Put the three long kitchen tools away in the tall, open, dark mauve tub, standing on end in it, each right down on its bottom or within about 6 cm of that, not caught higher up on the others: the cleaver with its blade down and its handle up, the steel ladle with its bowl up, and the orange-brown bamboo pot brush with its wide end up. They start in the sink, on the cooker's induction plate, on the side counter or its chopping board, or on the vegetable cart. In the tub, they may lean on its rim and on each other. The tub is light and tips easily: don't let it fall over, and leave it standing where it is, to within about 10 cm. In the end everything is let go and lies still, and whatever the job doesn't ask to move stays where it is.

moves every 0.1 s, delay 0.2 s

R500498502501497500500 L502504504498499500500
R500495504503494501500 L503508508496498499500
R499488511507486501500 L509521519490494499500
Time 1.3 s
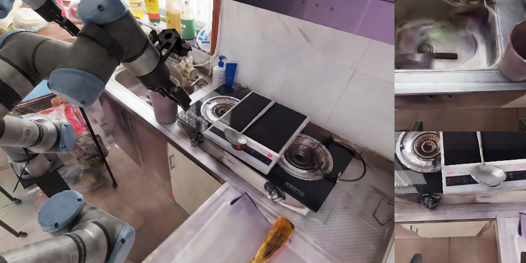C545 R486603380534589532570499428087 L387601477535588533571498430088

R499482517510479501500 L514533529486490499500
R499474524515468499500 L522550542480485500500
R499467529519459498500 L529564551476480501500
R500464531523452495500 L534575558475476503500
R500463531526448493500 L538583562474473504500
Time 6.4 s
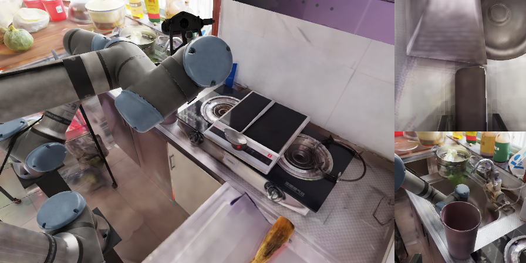C545 R485584398477550583596500527087 L431746551482597519573500568045

hold
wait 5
L499501500500500500460
L498502501500500500460
L498502501500500500460
L498502500
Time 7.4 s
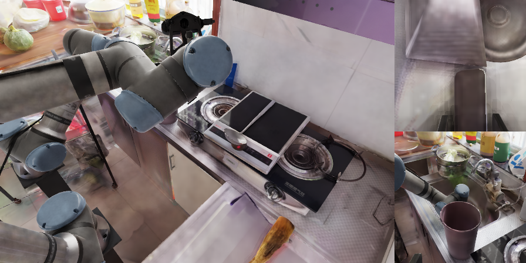C545 R485584398477550583596500527087 L431746552482597519573500568045

L499501500500500500464
L499501500500500500468
L499499499500500500468
L499497499500500500468
L500488499
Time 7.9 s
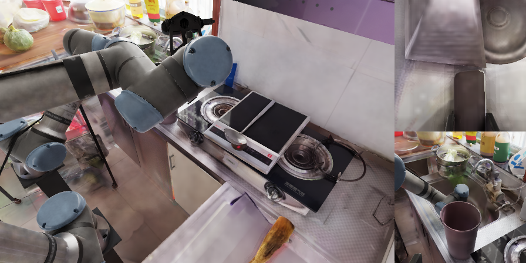C545 R485584398477550583596500527087 L431746552482597519573500568032

L500480499
L500460500
L501443501
L501427500
L501417500
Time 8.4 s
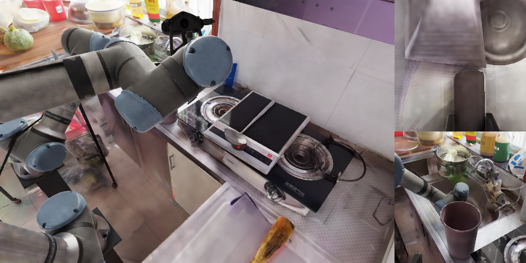C545 R485584398477550583596500527087 L430742552482597519573500568032

L501410500
L500406500
L500405500
L501405500
L501413501
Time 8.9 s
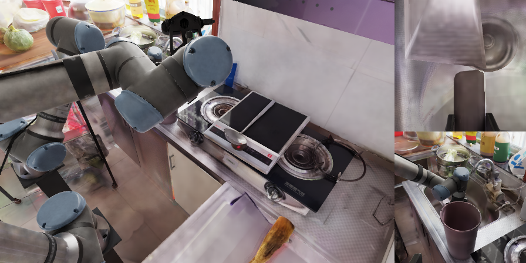C545 R485584398477550583596500527087 L430719552482597519573500568032

L501421501
L501437500
L500451500
L500467500
L500479500
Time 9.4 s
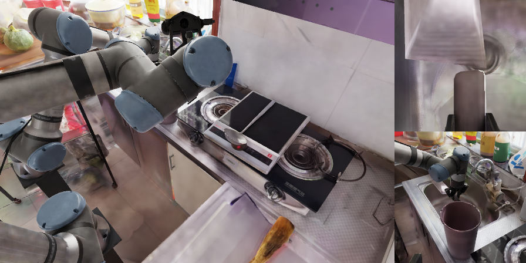C545 R485584398477550583596500527087 L430695552482597519573500568032

L501487501
L501492501
L501495501
L501497501
hold
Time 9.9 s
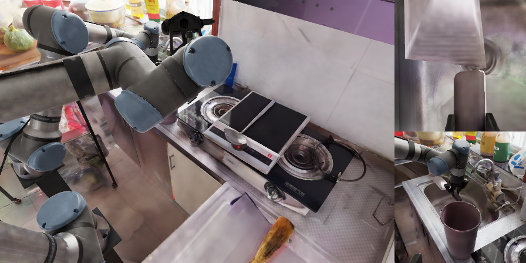C545 R485584398477550583596500527087 L430689552482597519573500568032

hold
hold
L500502499
L500502499
L500502499
L500502499
L500502499
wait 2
L499498495501497499490
L497493490502495499490
L497479478506488496490
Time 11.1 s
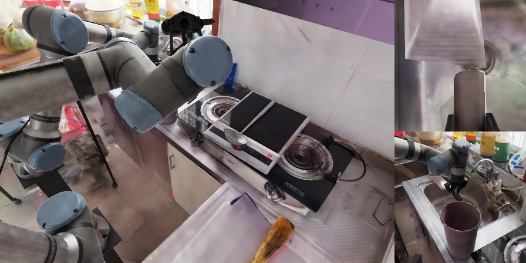C545 R485584398477550583596500527087 L430688552482597519573500568032

L498463468511482493490
L505441459516475488490
L511424453521470484490
L519409453524468479490
L524399454526467475490
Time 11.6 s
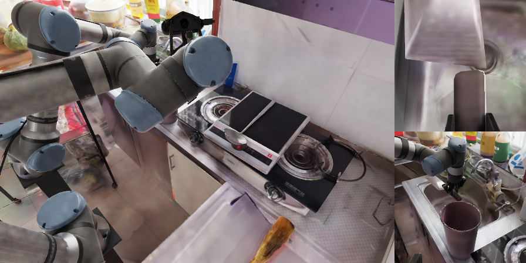C545 R485584398477550583596500527087 L430682545484596524563491577032

L528393457526468471490
L530389459526470469490
L531387461524471466490
L531386462523473464490
L531386461521474461490
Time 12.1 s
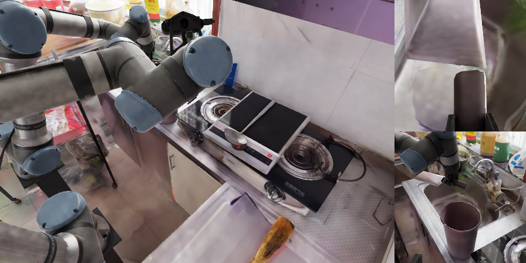C545 R485584398477550583596500527087 L438652532497589545528457586032

L530386460520475459490
L529387458518477456490
L528388455516478453490
L528391451513479450490
L528394447511480447490
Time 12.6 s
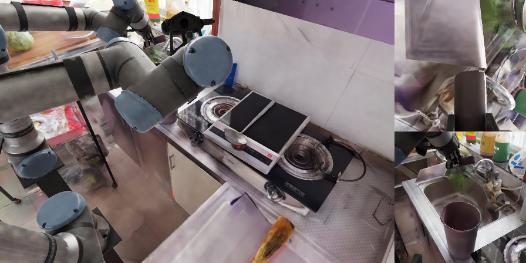C545 R485584398477550583596500527087 L448619520515574565484437576032

L531405441506482444490
L533416437502483441490
L534439438497486444490
L534459441493489448490
L528478452492492459490
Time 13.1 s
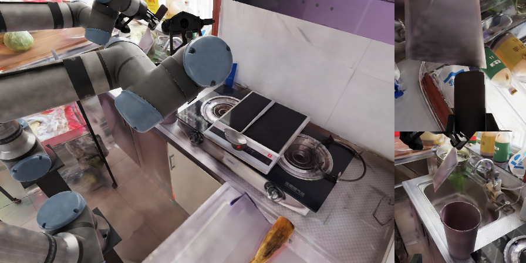C545 R485584398477550583596500527087 L457590504535553577437452561032

L522490462492495469490
L514496475494497480490
L508498485496498488490
L504498492498499493490
L502498496499500497490
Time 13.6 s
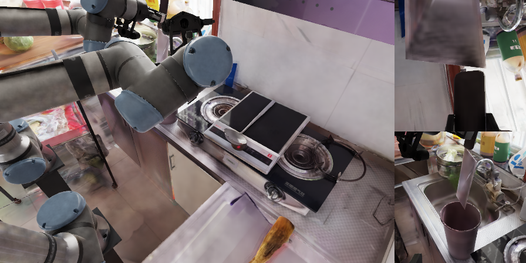C545 R485584398477550583596500527087 L465583491548542577419486557032

L501498498
L500498499
L500498499
L499498500
hold
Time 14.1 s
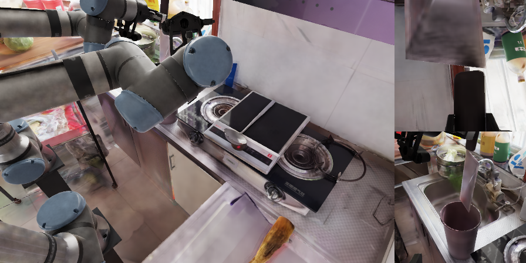C545 R485584398477550583596500527087 L466583489549541577419490557032

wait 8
L500504500
L500508500
L499520498501500499490
L497532497
L496548497502500498490
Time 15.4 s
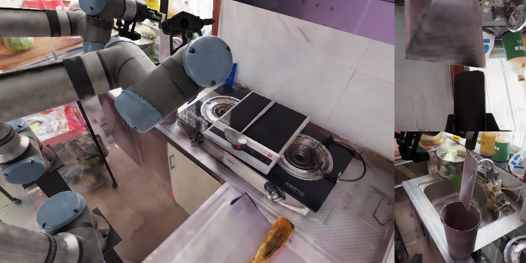C545 R485584398477550583596500527087 L466584489549541577419490557032

L495560496503500498490
L496570497
L497576497
L498580498
L499582498
